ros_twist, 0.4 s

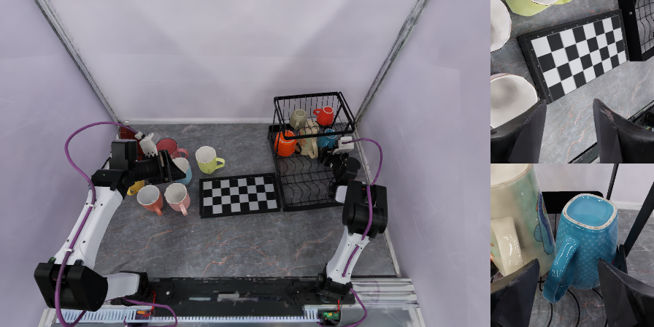R 531 -381 107, 99 10 -4, 10 -99 0, 61. L 332 185 231, 55 -56 -62, -19 -80 56, 48. Camera -94 -40 981, 53 0 -85, 0 -100 0

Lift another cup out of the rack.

right_twist: {linear: {x: -0.009, y: -0.008, z: -0.022}, angular: {x: 0.00, y: -0.04, z: -0.10}}
right_gripper: {position: 0.062}
left_twist: {linear: {x: -0.012, y: -0.074, z: 0.015}, angular: {x: -0.66, y: -0.01, z: 0.36}}
left_gripper: {position: 0.048}
